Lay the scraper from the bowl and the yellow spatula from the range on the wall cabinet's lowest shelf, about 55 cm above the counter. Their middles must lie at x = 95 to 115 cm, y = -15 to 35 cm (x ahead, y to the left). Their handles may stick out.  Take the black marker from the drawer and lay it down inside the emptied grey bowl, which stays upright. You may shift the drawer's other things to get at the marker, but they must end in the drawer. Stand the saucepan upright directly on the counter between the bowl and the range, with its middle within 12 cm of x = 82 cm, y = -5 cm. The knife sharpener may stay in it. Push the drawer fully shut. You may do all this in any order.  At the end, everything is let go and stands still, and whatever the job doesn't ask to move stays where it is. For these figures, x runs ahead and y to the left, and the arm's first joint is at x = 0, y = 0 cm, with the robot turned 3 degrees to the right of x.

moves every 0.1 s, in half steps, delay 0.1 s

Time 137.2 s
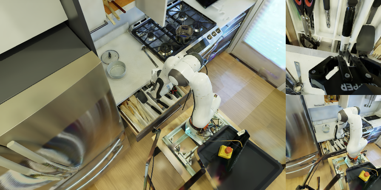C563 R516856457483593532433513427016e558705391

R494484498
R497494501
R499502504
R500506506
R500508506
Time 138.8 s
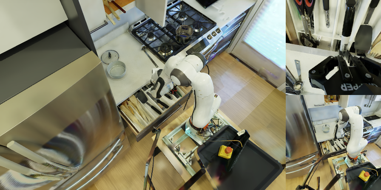C563 R516854456483593531433512427016e560704390

hold
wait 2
R485470507
R469444516
R441416530
R418396534496502501490
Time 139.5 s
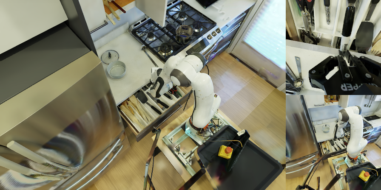C563 R512850460482593533434514426016e559703389

R408406533493502502490
R409426529491504501490
R418450528491504501490
R449474518492506499490
R446484521492506499490
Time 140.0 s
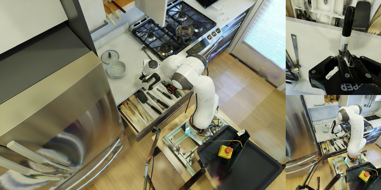C563 R495836467479592532435512425016e559701384

R437492526492506499490
R423492532491506501490
R436496524492506499490
R431498526491506501490
R428496529491506501490
